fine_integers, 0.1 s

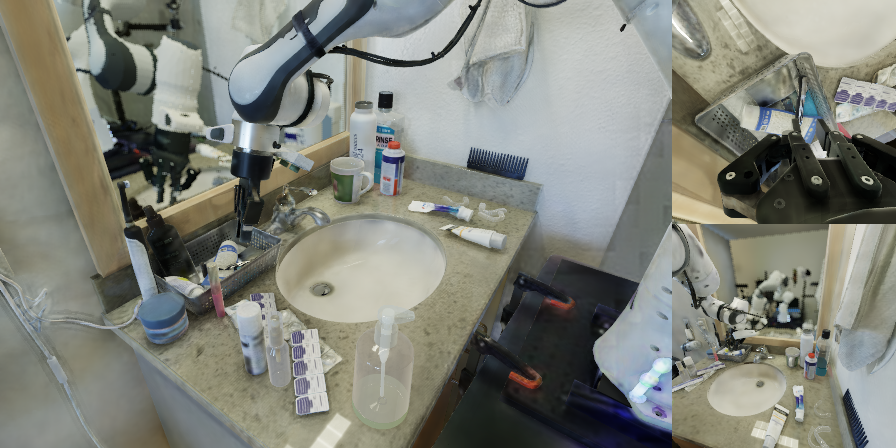R 665 186 94, -5 32 -95, -90 40 19, 25. Camera 110 572 500, 55 -67 -51, -77 -64 0
66456,18628,9393,-15876,25230,4573,2514

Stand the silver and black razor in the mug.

66207,19061,6692,-15851,25154,4486,2473
